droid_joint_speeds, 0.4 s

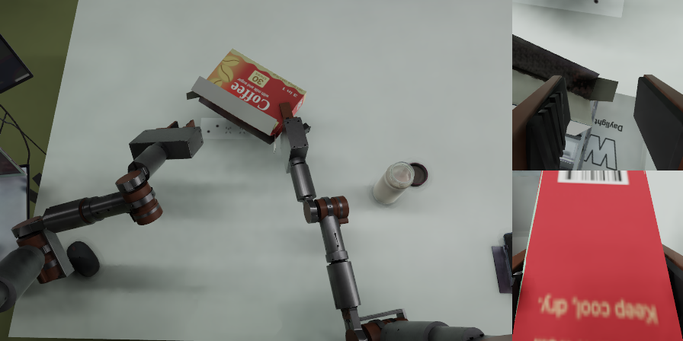R joints -84 107 92 -88 -7 7 83, 644 -105 158, 98 21 -5, -6 2 -100, 42. L joints -122 -79 149 -112 8 90 103, 575 152 204, 74 -21 -64, 5 97 -26, 37. Camera 79 -39 1191, 36 1 -93, 1 -100 0

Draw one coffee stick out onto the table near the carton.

[-0.02, -0.04, -0.04, -0.07, -0.03, -0.09, -0.02, 0.44, -0.08, 0.04, -0.02, 0.00, -0.19, -0.19, 0.48, 0.50]
